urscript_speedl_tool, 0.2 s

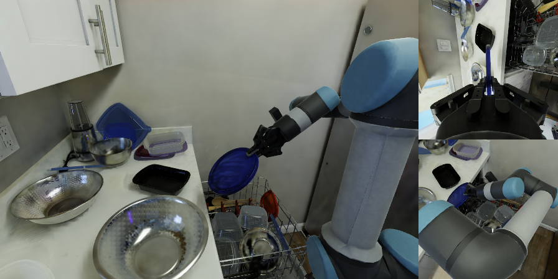R 148 313 582, -77 61 -15, 60 79 14, 13. Camera 534, 0 41 91, 100 -1 0

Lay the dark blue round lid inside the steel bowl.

speedl(in_tool([-0.144, -0.190, 0.144, 0.03, 0.00, 0.00]), a=5)
rq_move(254)
